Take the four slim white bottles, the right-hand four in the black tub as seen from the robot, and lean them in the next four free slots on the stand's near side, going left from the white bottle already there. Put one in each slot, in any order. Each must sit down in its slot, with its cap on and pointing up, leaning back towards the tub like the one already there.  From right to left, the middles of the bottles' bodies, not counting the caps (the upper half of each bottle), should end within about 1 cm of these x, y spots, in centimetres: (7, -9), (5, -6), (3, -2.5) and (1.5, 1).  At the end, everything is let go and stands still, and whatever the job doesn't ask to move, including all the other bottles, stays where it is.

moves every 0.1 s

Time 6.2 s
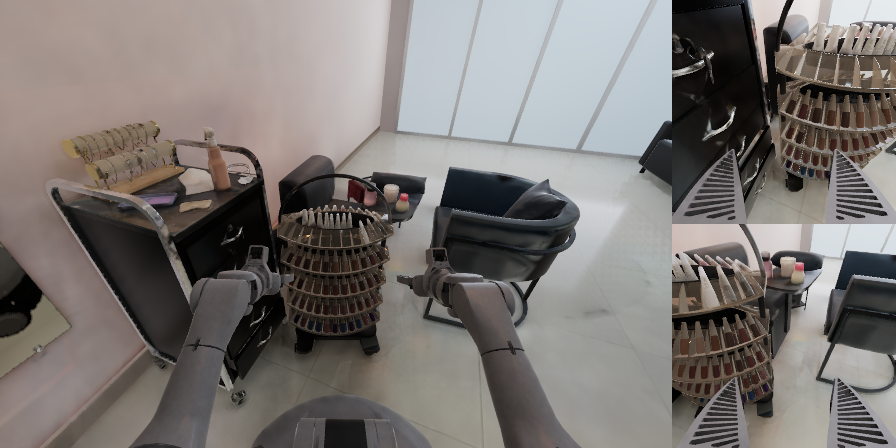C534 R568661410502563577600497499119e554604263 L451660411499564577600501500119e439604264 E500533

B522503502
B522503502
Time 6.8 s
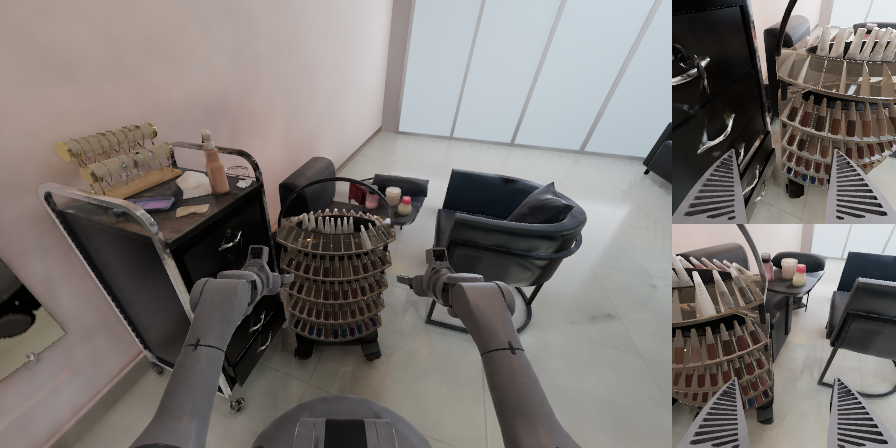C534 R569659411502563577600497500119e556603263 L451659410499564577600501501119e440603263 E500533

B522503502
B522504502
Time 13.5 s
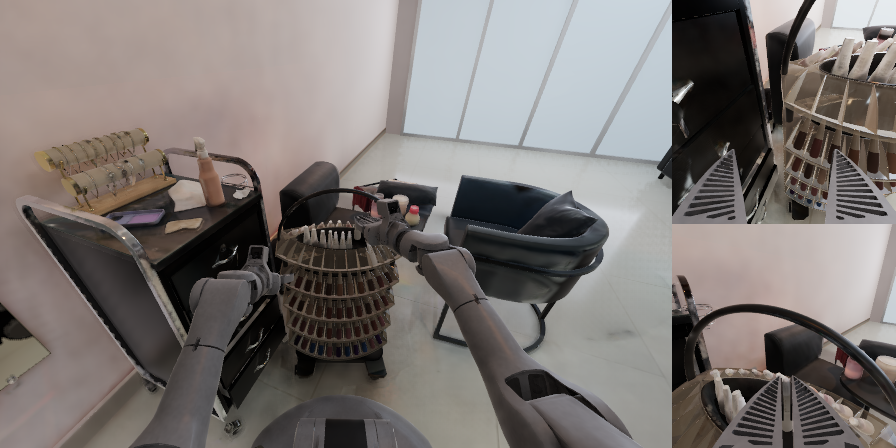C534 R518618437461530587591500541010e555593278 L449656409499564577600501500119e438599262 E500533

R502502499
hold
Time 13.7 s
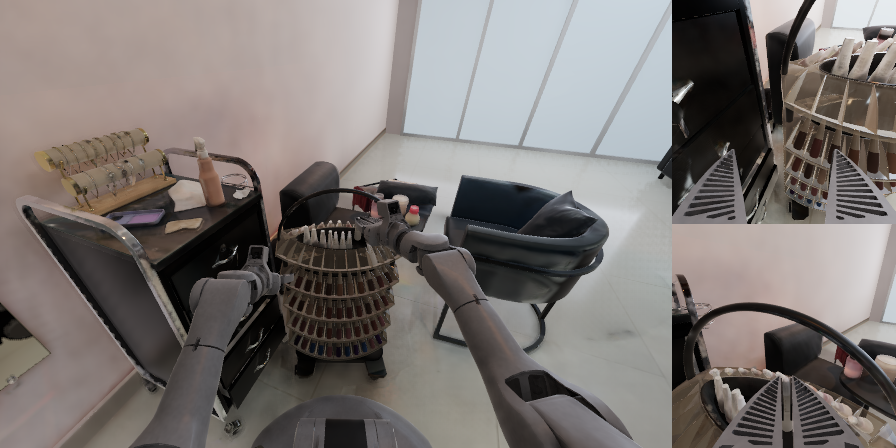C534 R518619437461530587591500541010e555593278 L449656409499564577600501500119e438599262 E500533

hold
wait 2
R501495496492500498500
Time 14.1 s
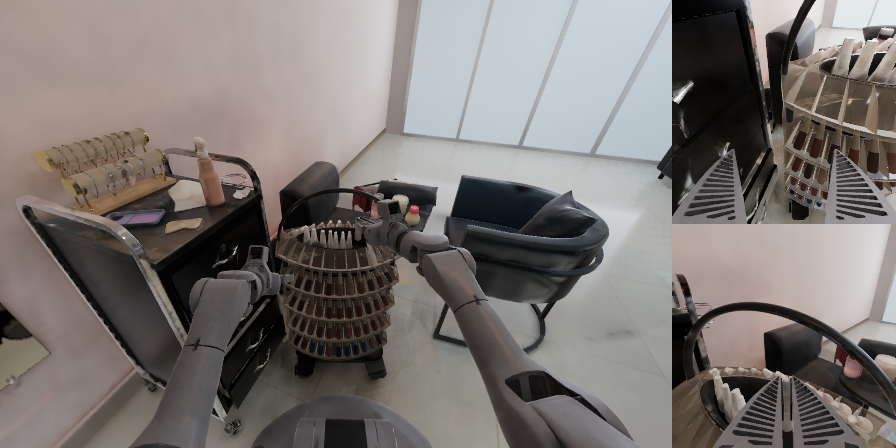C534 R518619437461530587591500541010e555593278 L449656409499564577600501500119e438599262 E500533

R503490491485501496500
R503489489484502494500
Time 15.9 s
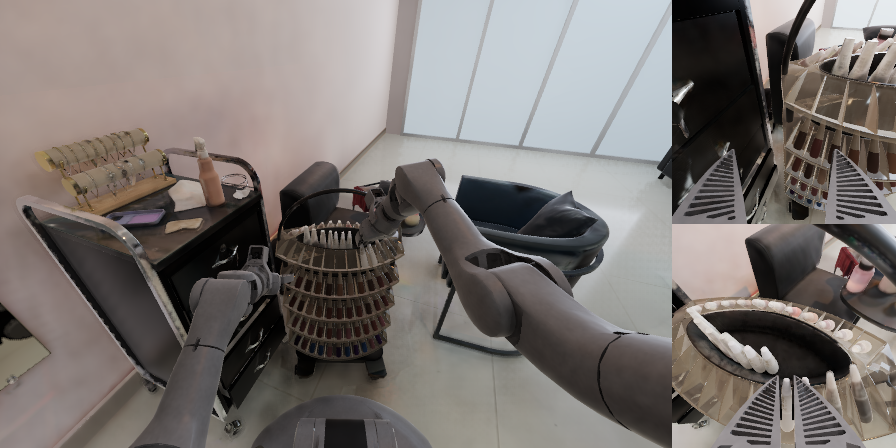C534 R521637429477582552594506533015e546566306 L449656409499564577600501500119e438599262 E500533

hold
hold
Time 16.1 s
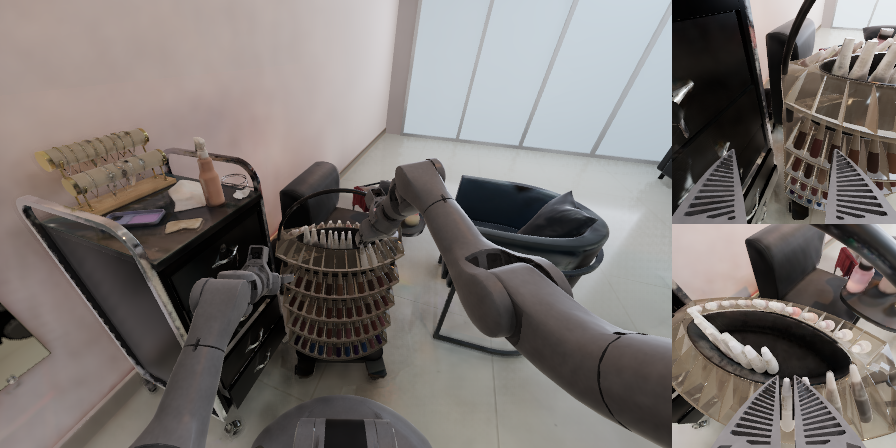C534 R521637428477582552594506533016e546567306 L449656409499564577600501500119e438599262 E500533

hold
R502493496505498502500
R503486492511496504500
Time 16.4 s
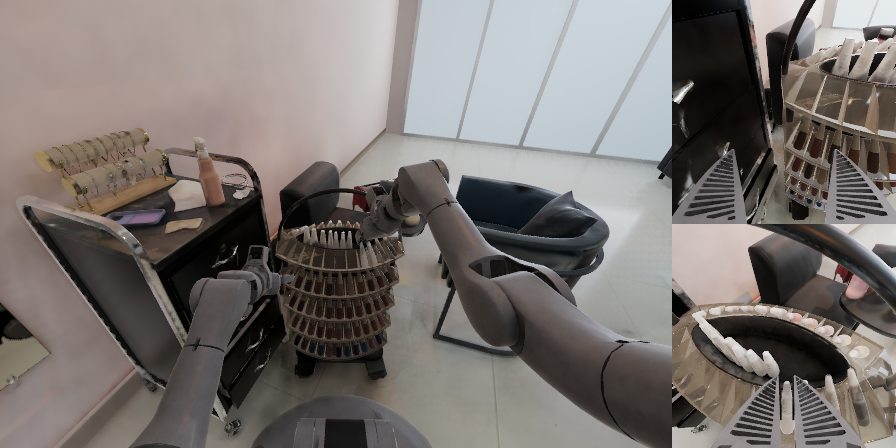C534 R521633429475579557594505534016e548571303 L449656409499564577600501500119e438599262 E500533

R502491492515495506500
R496497495516494507500
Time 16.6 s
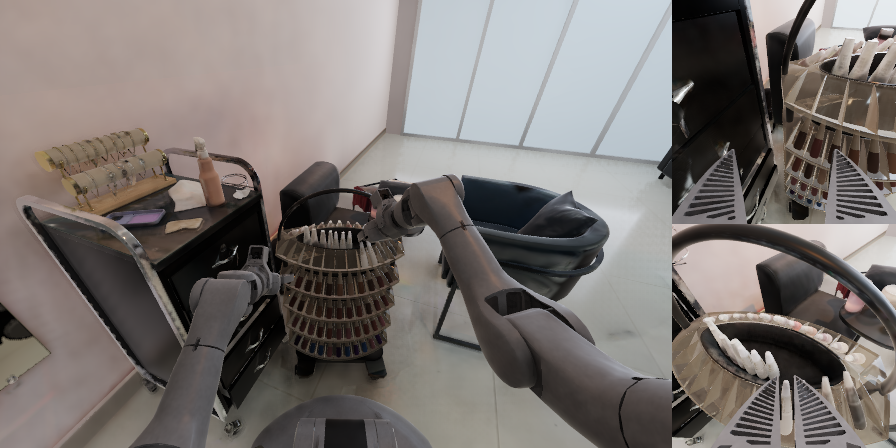C534 R521631428470571564592505538016e552580295 L449656409499564577600501500119e438599262 E500533

R490498502517494508500
R487498505518494508500
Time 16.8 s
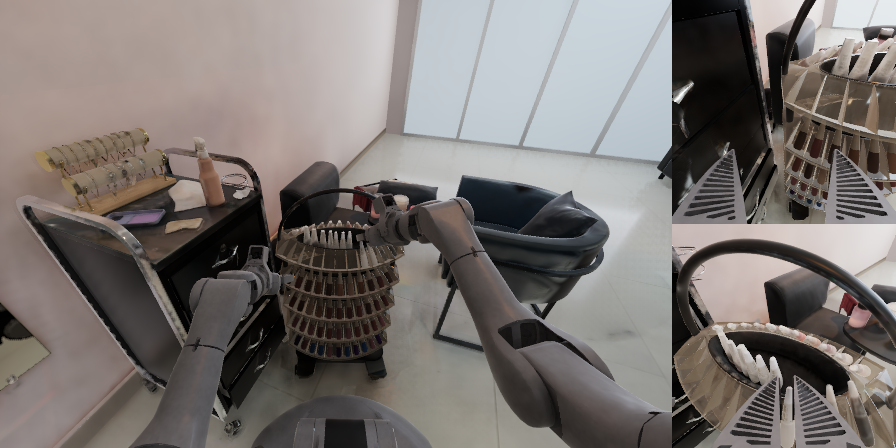C534 R520630429464561571590504542016e556587288 L449656409499564577600501500119e438599262 E500533

R486500505518494508500
R486500505518494508500
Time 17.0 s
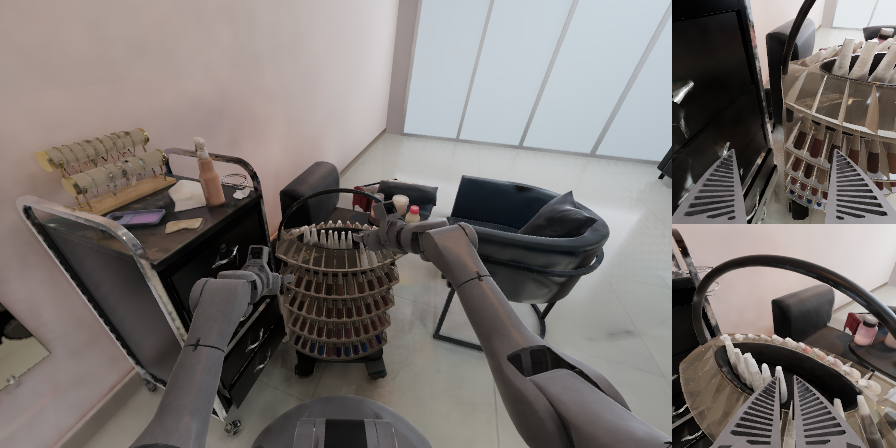C534 R517629431458549576588503547016e557591282 L449656409499564577600501500119e438599262 E500533

R491501503518494508500
R494501500518494508500
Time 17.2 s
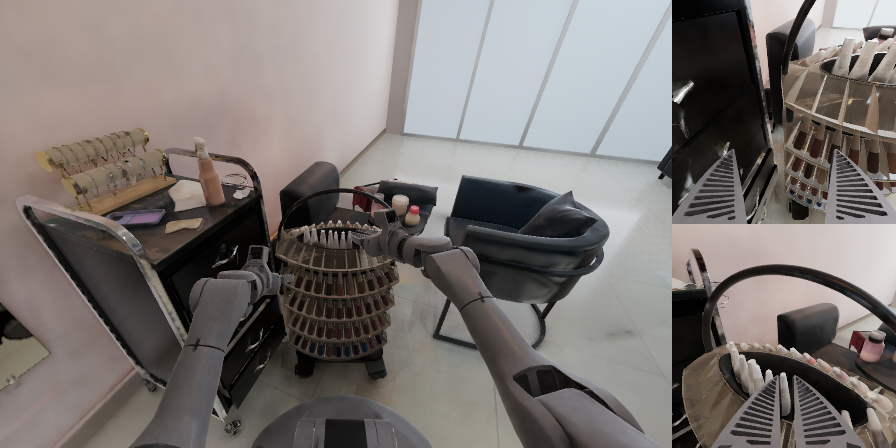C534 R515629431453537580586501551016e558593278 L449656409499564577600501500119e438599262 E500533

R499502499510497504500
R500502498503499502500
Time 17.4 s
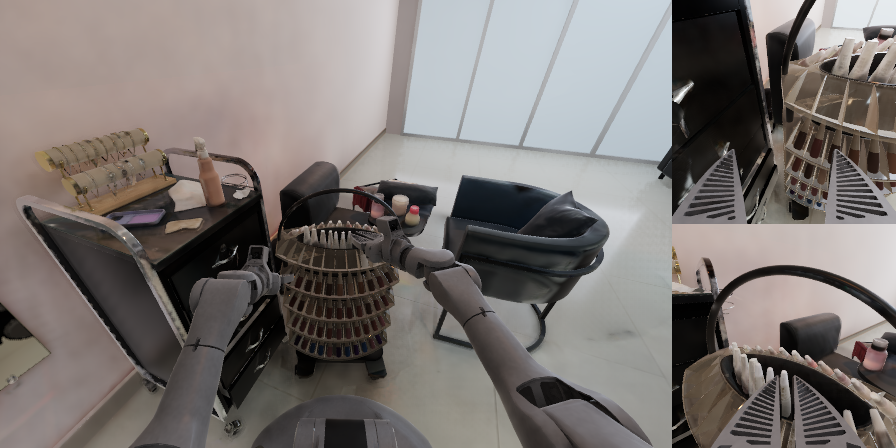C534 R515630431451532581586500552016e559594276 L449656409499564577600501500119e438599262 E500533

R499498500
hold
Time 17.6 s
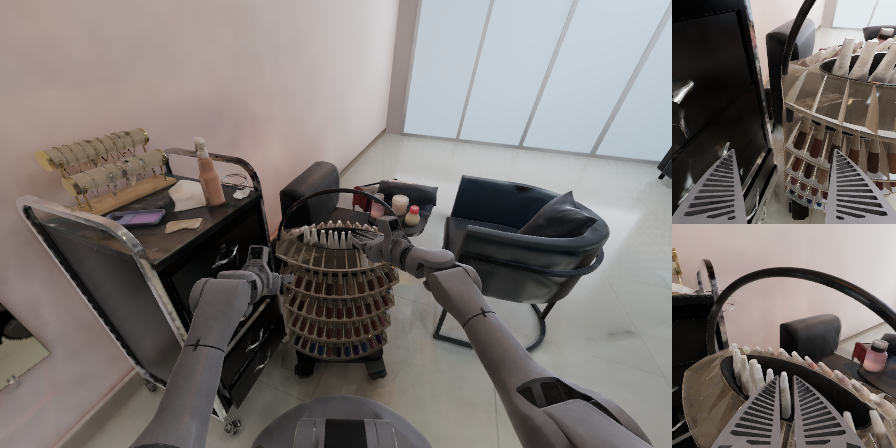C534 R515630431451531581585500552016e559594276 L449656409499564577600501500119e438599262 E500533

hold
R499498500
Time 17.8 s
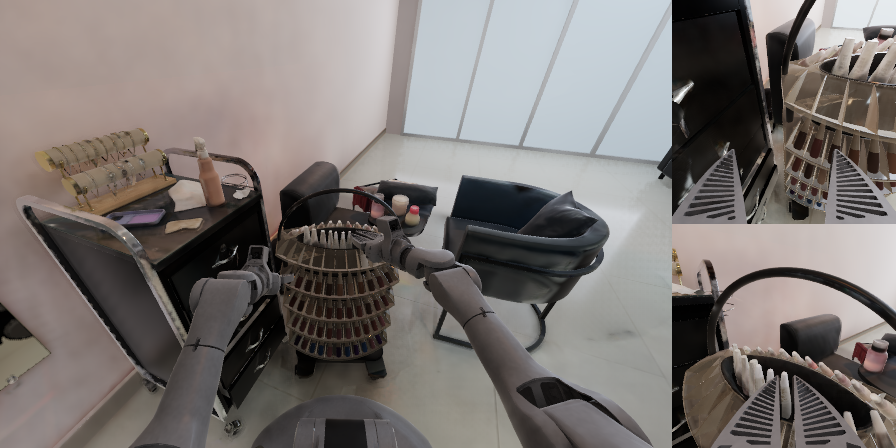C534 R515630431450531581585500552016e559594276 L449656409499564577600501500119e438599262 E500533

hold
hold
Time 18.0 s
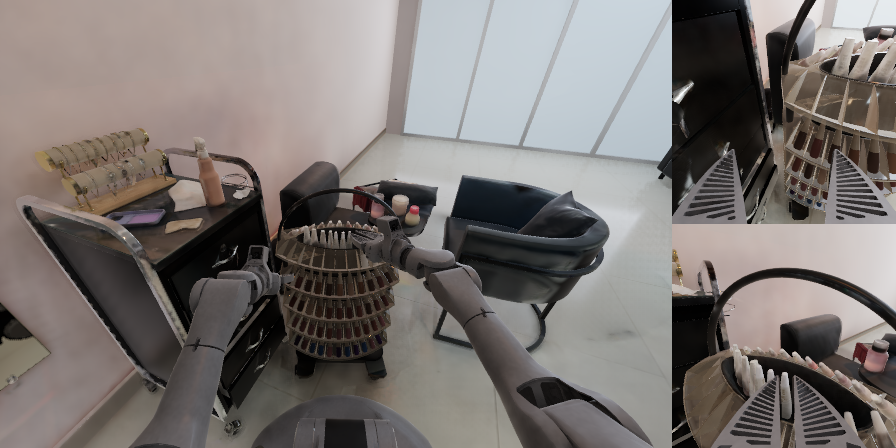C534 R515629431450531581585501552016e559594276 L449656409499564577600501500119e438599262 E500533

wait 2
R495503506
R489506512
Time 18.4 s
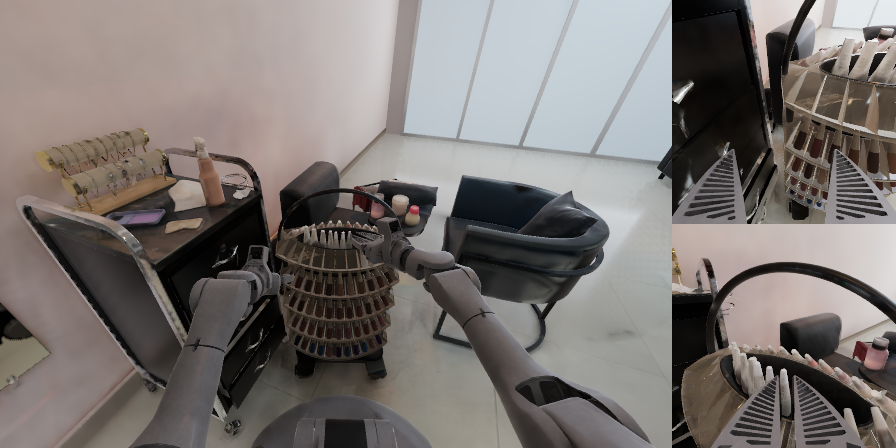C534 R514632432450531581585501552016e558594277 L449656409499564577600501500119e438599262 E500533

R488502513
R492498511
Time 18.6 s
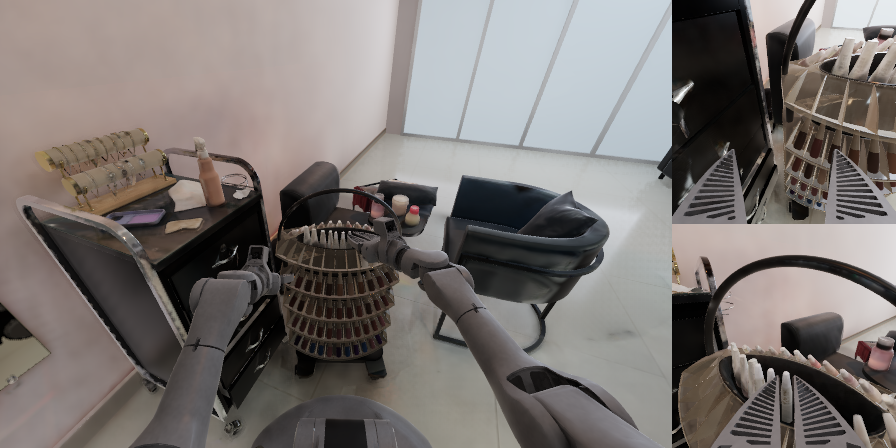C534 R512632434450531581585502552016e557592280 L449656409499564577600501500119e438599262 E500533

R496498507
R496499505
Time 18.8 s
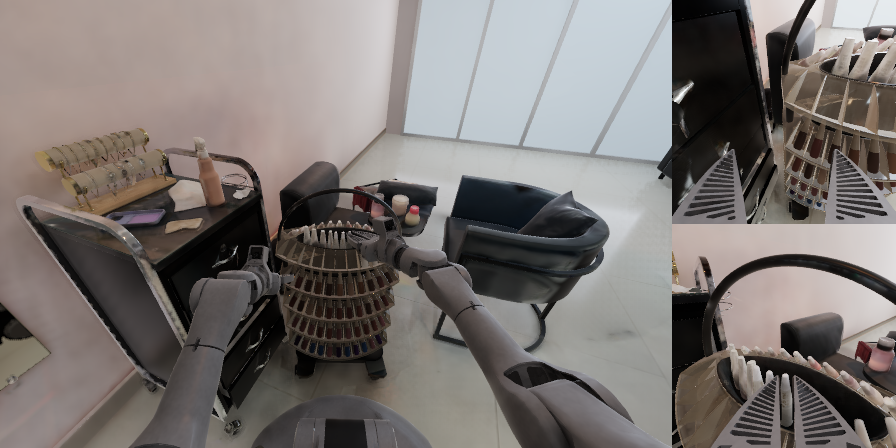C534 R512632435450531581585502552016e557592281 L449656409499564577600501500119e438599262 E500533

R497499503501500499492
R498499503501500499492
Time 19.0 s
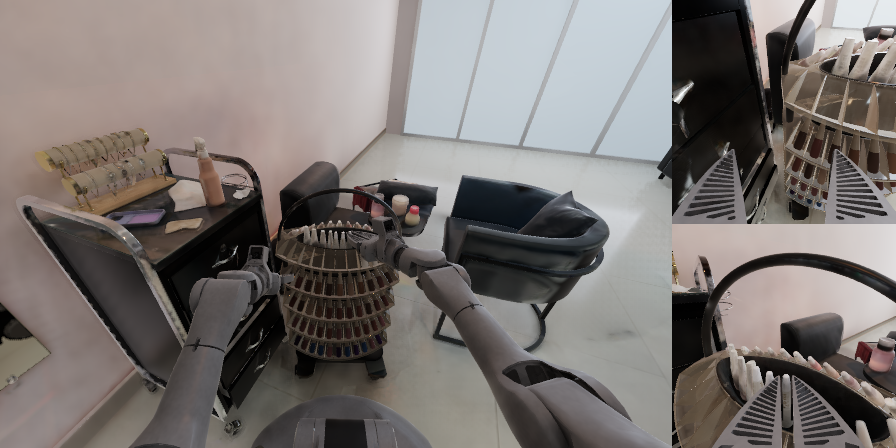C534 R512633435450530581585502552011e556591281 L449656409499564577600501500119e438599262 E500533

R500498502
R501497502
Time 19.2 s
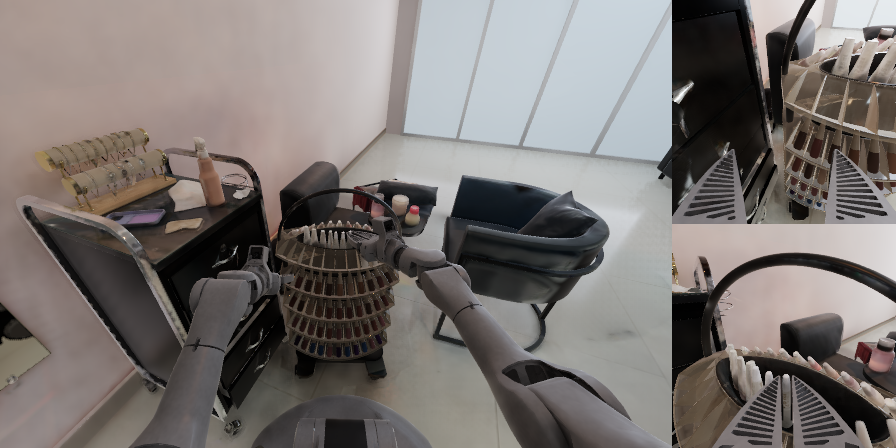C534 R512633435450530581585502552011e556591281 L449656409499564577600501500119e438599262 E500533

R502490502
R504483502
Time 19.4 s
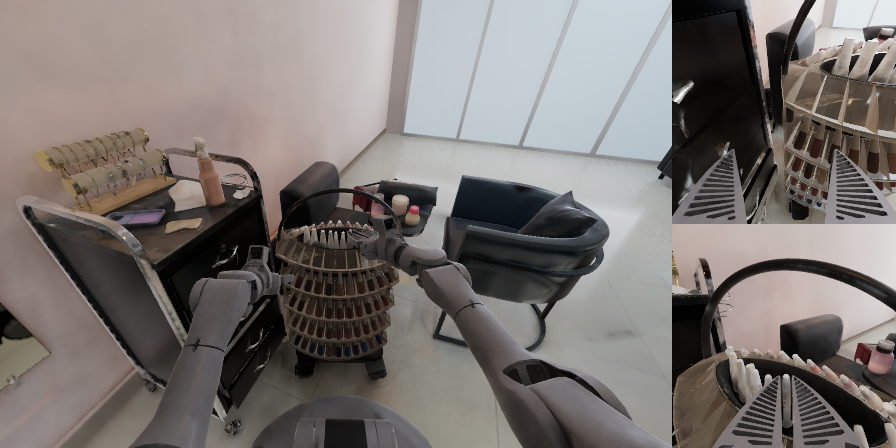C534 R512630436450530581585501552011e556592281 L449656409499564577600501500119e438599262 E500533

R504470502500508499500
R504461501499516499500
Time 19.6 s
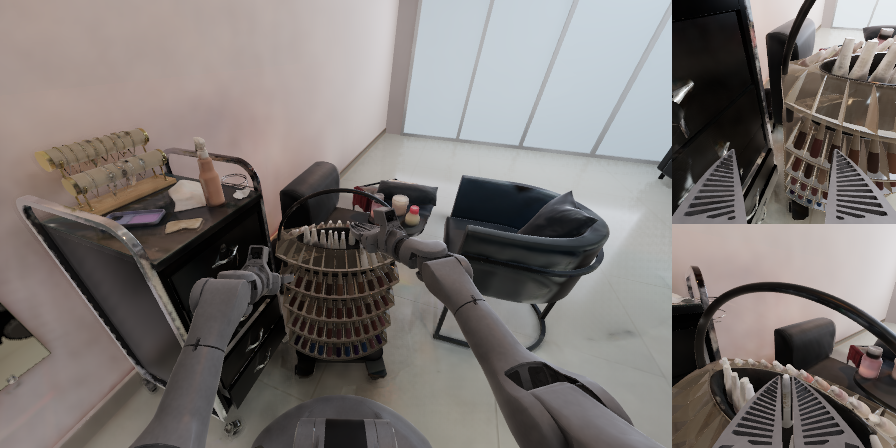C534 R514623437457530585589500545011e555592279 L449656409499564577600501500119e438599262 E500533

R498475497499511500500
R497494496499503500500
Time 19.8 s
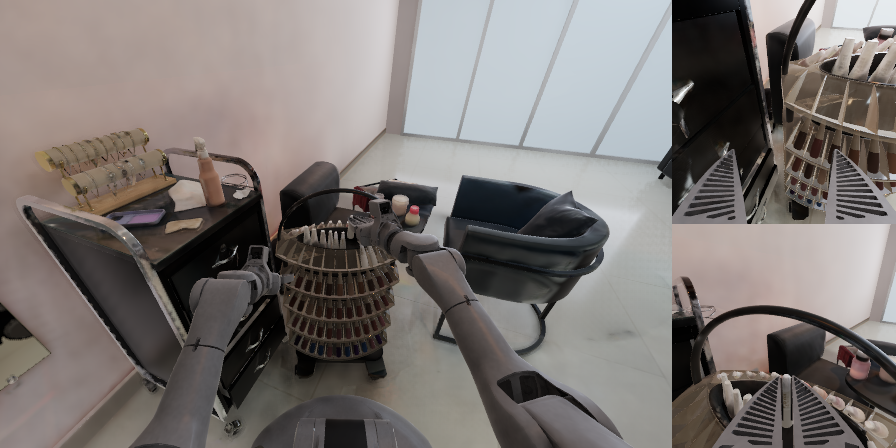C534 R513618437461530587591501540011e552593277 L449656409499564577600501500119e438599262 E500533

R501503499
hold
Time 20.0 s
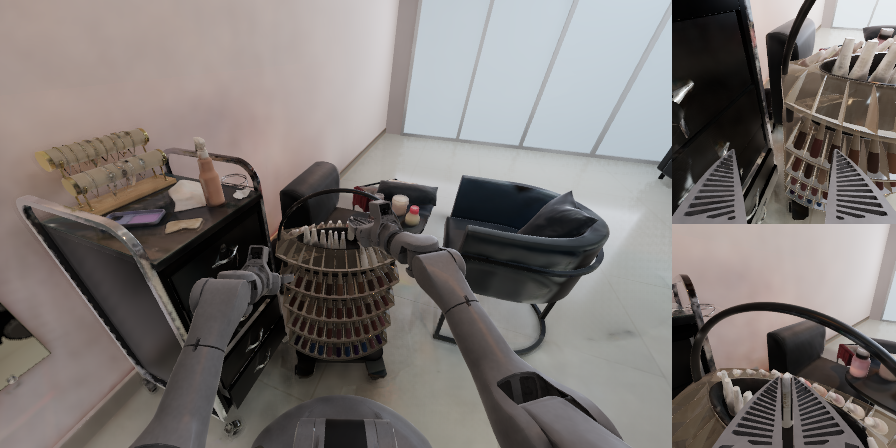C534 R513619436461531587592501540011e552593277 L449656409499564577600501500119e438599262 E500533

hold
hold
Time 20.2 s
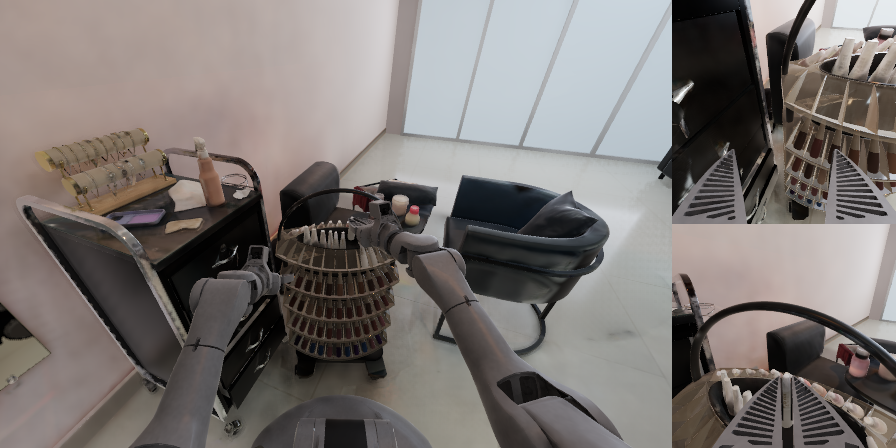C534 R513619436462531587592501540011e552593277 L449656409499564577600501500119e438599262 E500533

hold
hold
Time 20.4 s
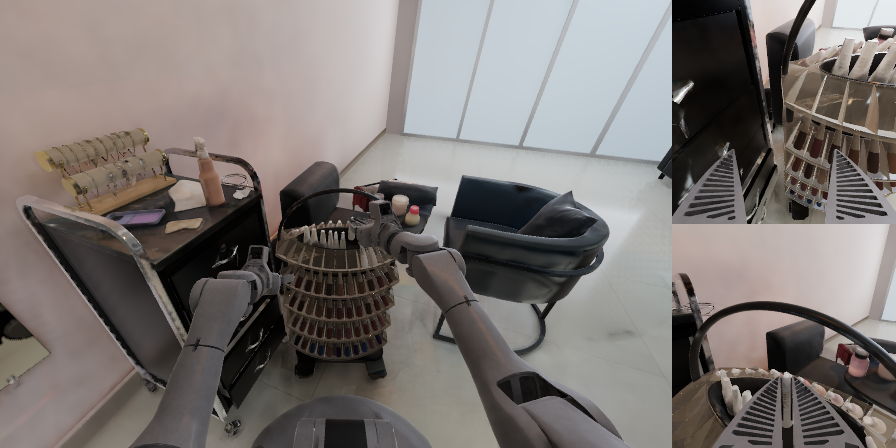C534 R513619436462531587592501540011e552593277 L449656409499564577600501500119e438599262 E500533

hold
R500495494493502498500
R500490488486504497500
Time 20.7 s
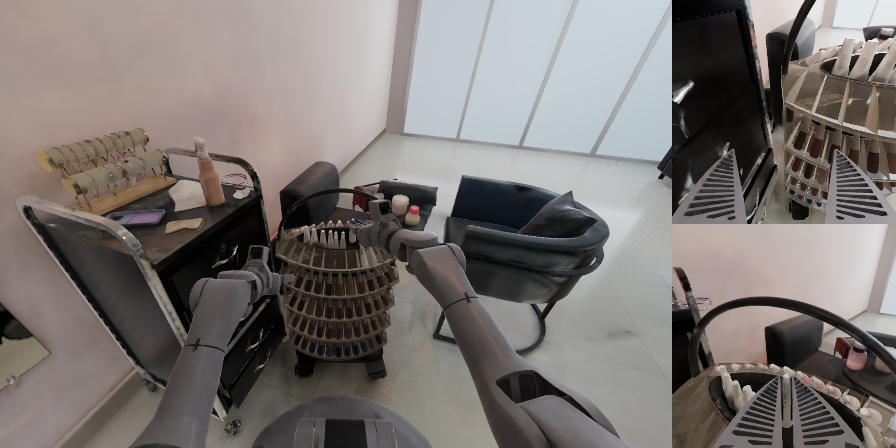C534 R514620434464538585593502538011e551593278 L449656409499564577600501500119e438599262 E500533

R498492485483504497500
R498499484483503496500
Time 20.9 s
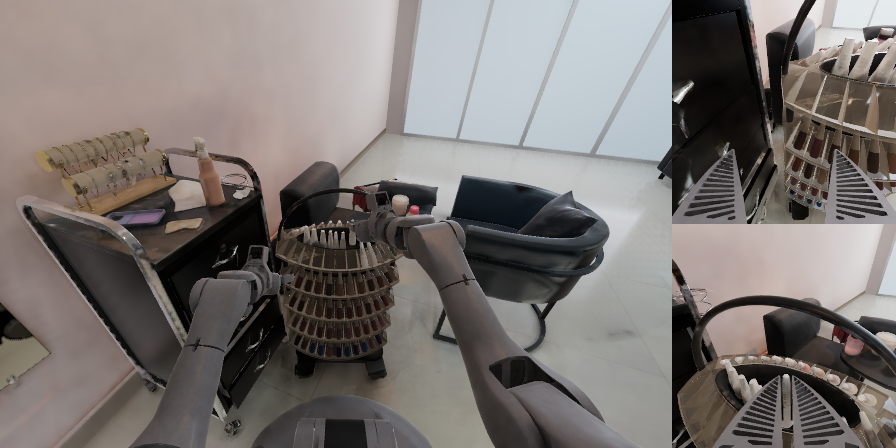C534 R513620431468549581594504535011e548590281 L449656409499564577600501500119e438599262 E500533

R499510486483503496500
R499516488483504497500
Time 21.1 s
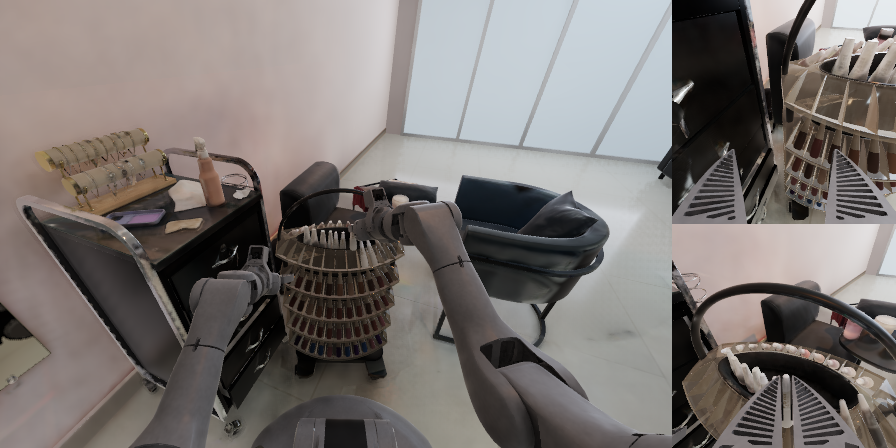C534 R514622428471560575595506532011e545586286 L449656409499564577600501500119e438599262 E500533

R499523492482504497500
R498526496482503496500
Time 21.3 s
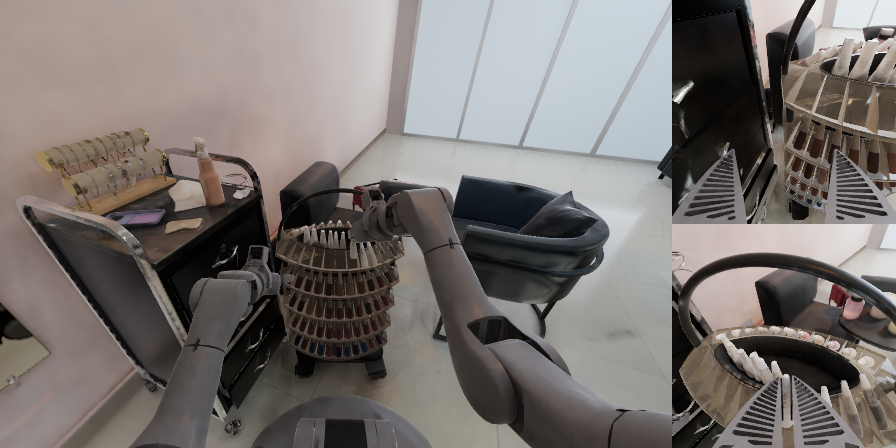C534 R514629426475570567596508528011e542581291 L449656409499564577600501500119e438599262 E500533

R498524500482503496500
R498521501483504497500
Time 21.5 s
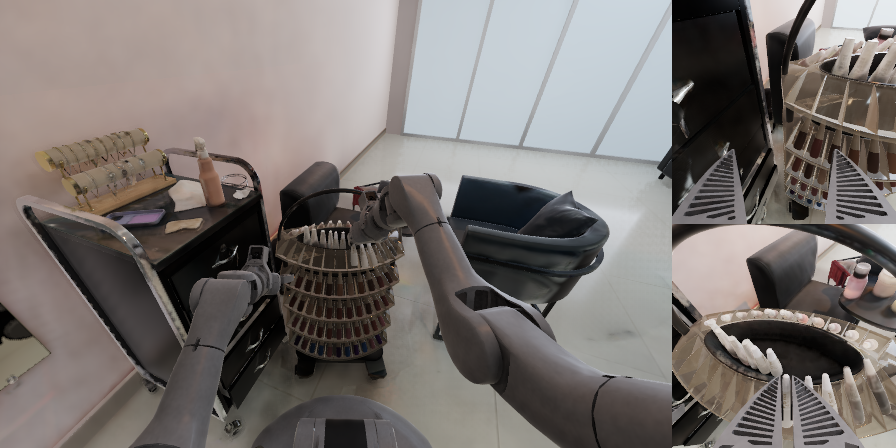C534 R514635425478578558597509524011e539573298 L449656409499564577600501500119e438599262 E500533

R497511502490502498500
R496504502
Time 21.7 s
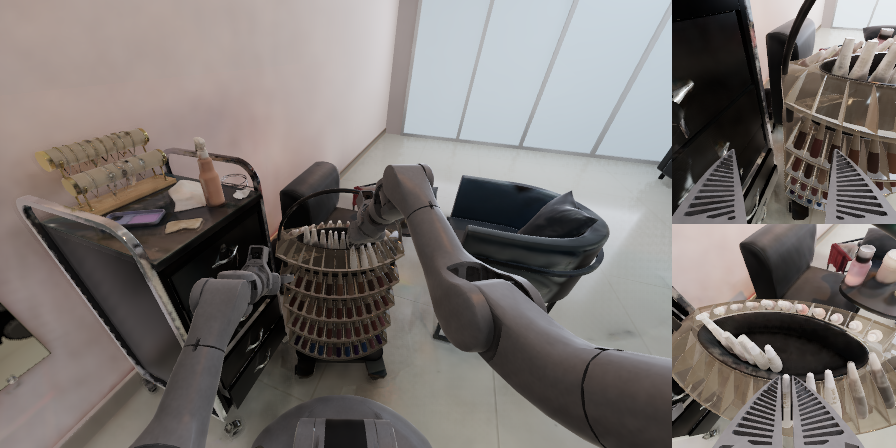C534 R514637425480582553597509523011e537567302 L449656409499564577600501500119e438599262 E500533

R499503503
R499503503
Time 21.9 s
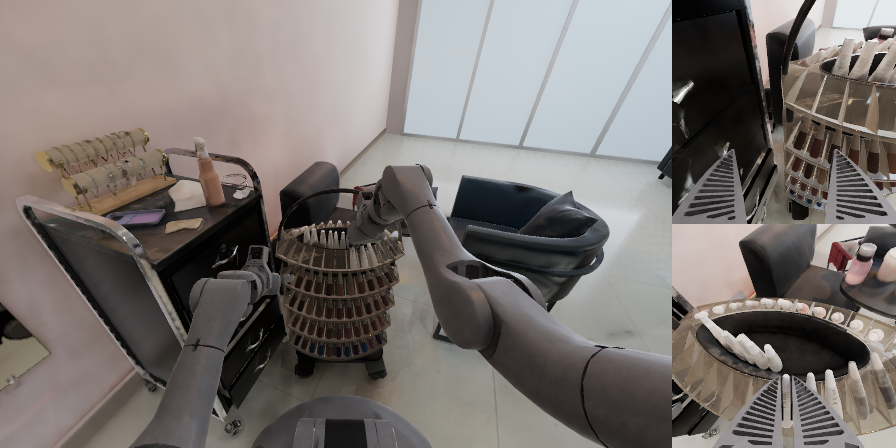C534 R514638425480582553597509523011e537567303 L449656409499564577600501500119e438599262 E500533

R499502502e507504501
R500502501e508504501
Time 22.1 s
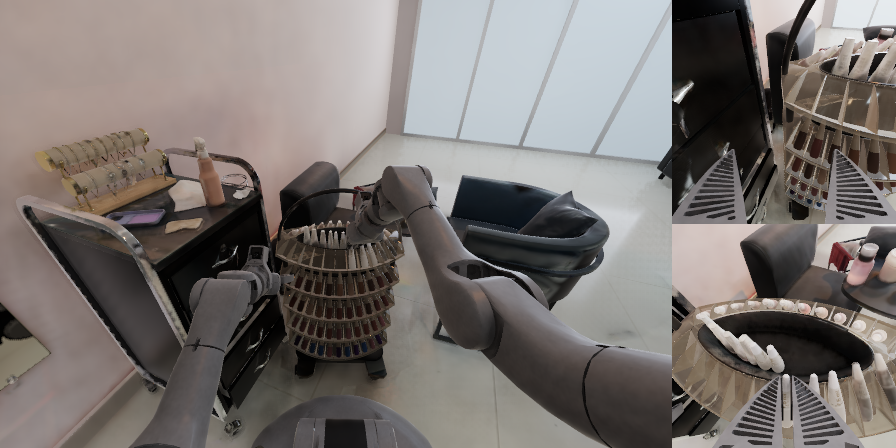C534 R513638426480582554597509523011e538567303 L449656409499564577600501500119e438599262 E500533

R504501500500500500510
R502499499500500500510
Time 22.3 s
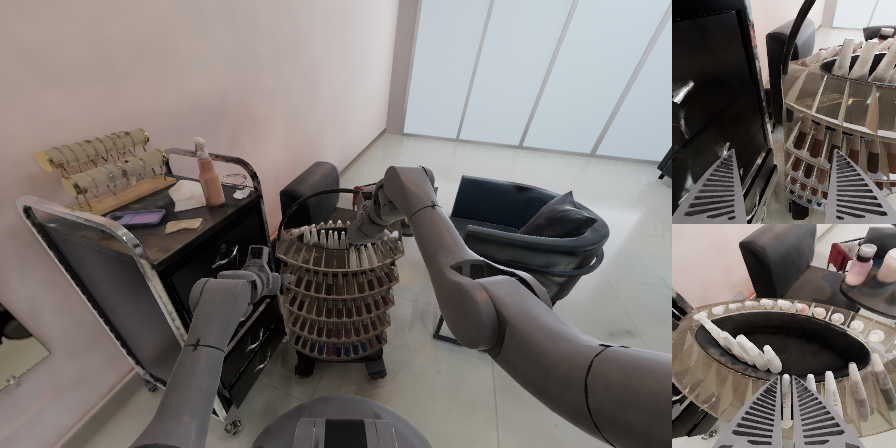C534 R514638426480582554597509523015e539567303 L449656409499564577600501500119e438599262 E500533

R500499499500500500507
R499500498
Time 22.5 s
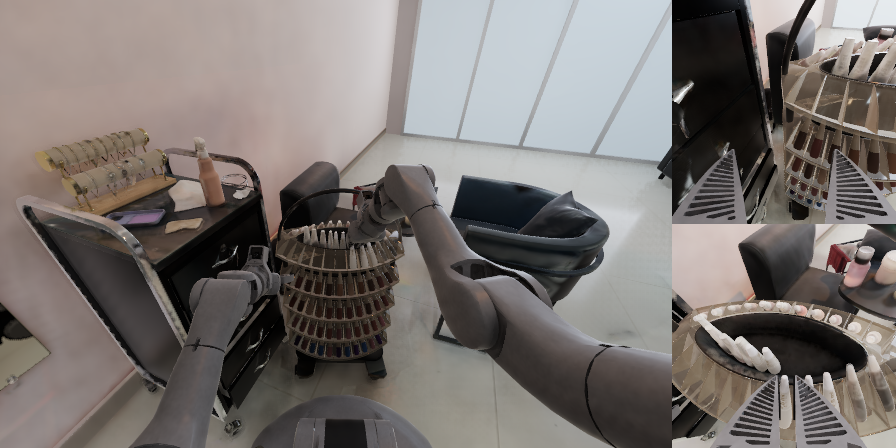C534 R514637426480582554597508523018e539567303 L449656409499564577600501500119e438599262 E500533

R499502498
R498502498
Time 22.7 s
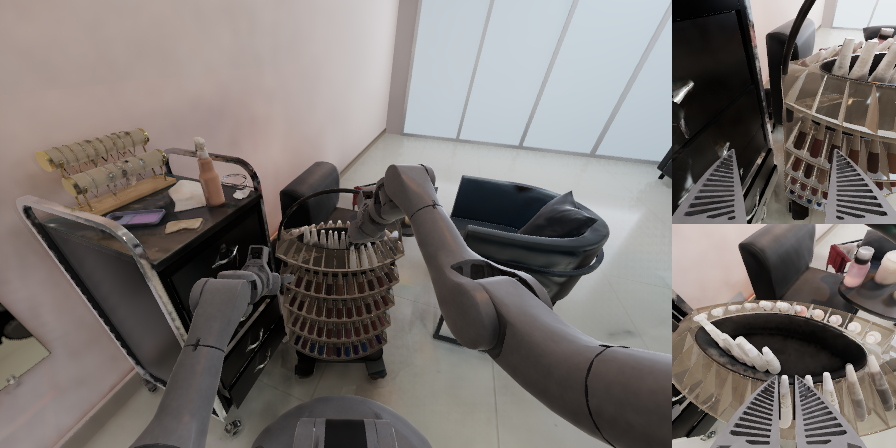C534 R514637426480582554597508523018e539567303 L449656409499564577600501500119e438599262 E500533

R498502498
R498502498
R498502499
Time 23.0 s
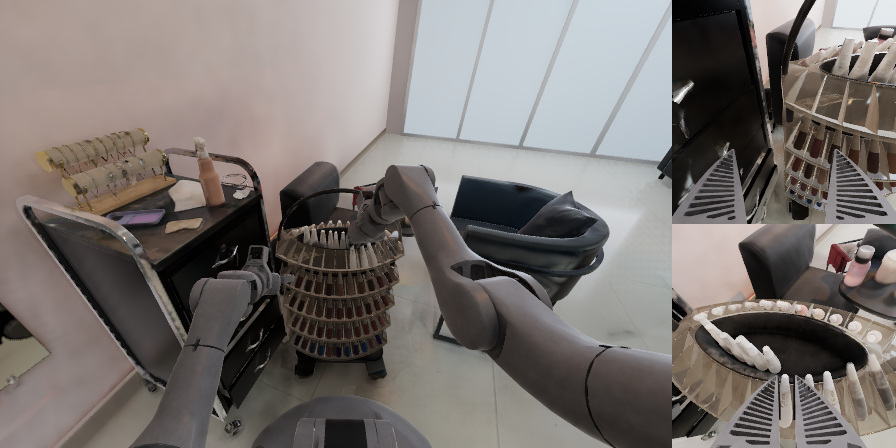C534 R514637426480582554597509523018e539568303 L449656409499564577600501500119e438599262 E500533

R499501499
hold
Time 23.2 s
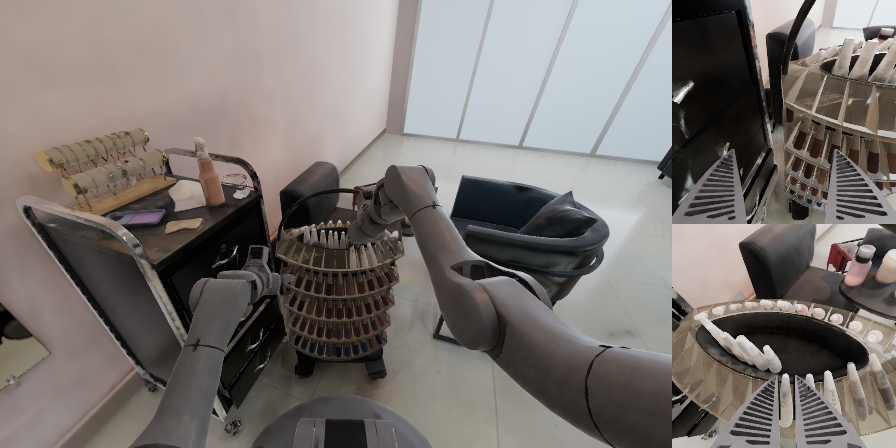C534 R514637426480582554597509523018e539568303 L449656409499564577600501500119e438599262 E500533

hold
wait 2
R502493496506499501500
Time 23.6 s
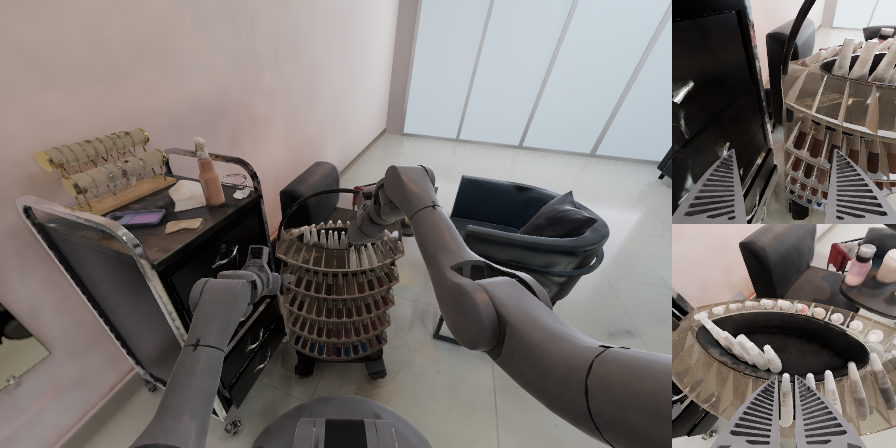C534 R514636426480581555597509523018e540570301 L449656409499564577600501500119e438599262 E500533

R503486492512499502500
R502490493516499503500
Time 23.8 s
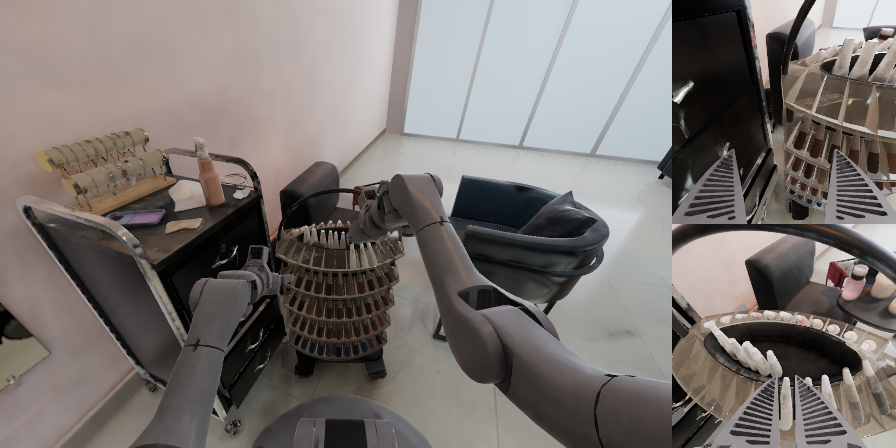C534 R514633425478575563597508525018e541577295 L449656409499564577600501500119e438599262 E500533

R498495497517498503500
R494496504519498503500
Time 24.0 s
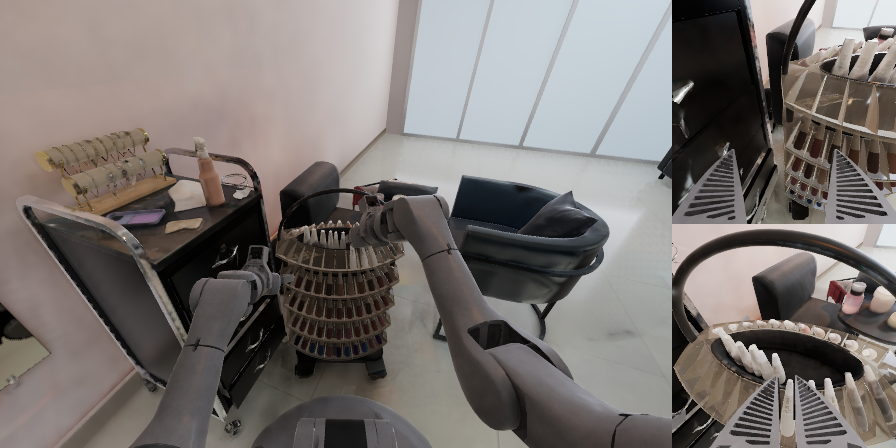C534 R513631425476568569596507527018e543584289 L449656409499564577600501500119e438599262 E500533

R493498508519499503500
R493500509519499503500
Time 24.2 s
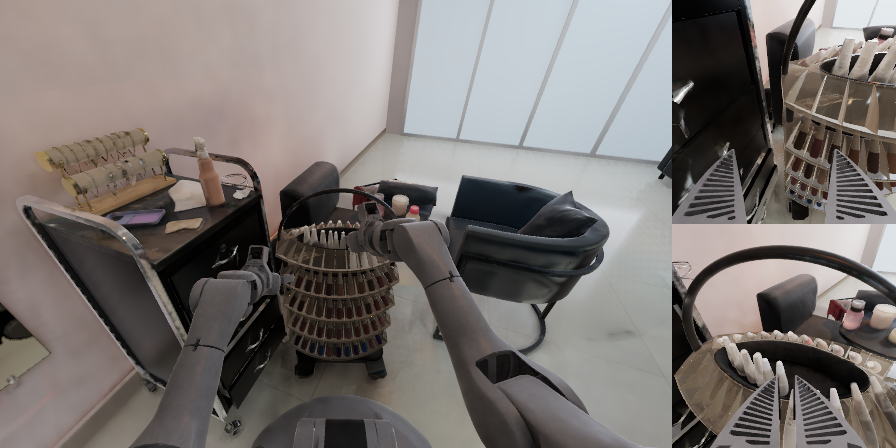C534 R510630427473555579596505529018e546591279 L449656409499564577600501500119e438599262 E500533

R493500508519498503500
R496501505519498503500
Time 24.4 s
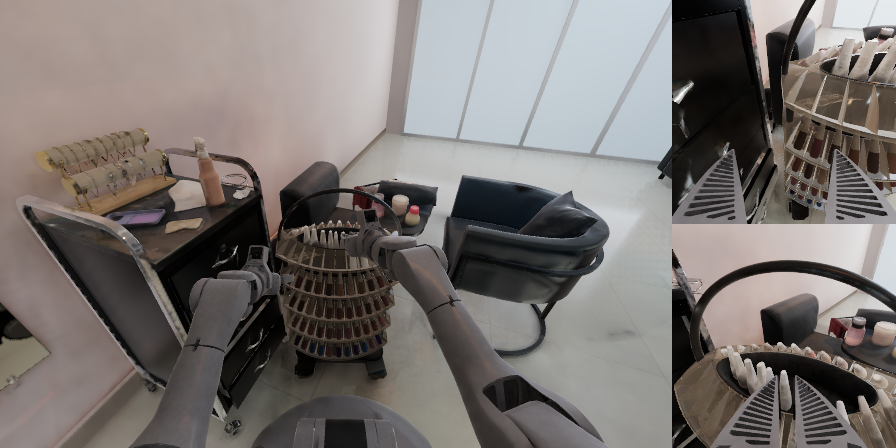C534 R508629429471543586595503531018e548594273 L449656409499564577600501500119e438599262 E500533

R499502503519498503500
R501503500511499501500
